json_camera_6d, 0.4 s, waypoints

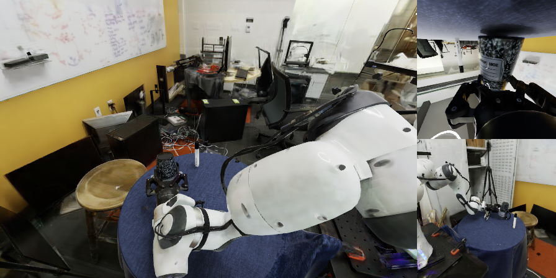R -160 118 683, -22 -60 77, -97 9 -20, 79. Camera 602, 3 -82 -57
{"arm": {"position": [-0.160, 0.118, 0.683], "rotation": [-0.053, 0.792, 0.609, -0.975, 0.092, -0.203], "gripper": 0.079}}

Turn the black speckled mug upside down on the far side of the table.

{"arm": {"position": [-0.155, 0.108, 0.674], "rotation": [-0.047, 0.769, 0.638, -0.983, 0.077, -0.165], "gripper": 0.038}}
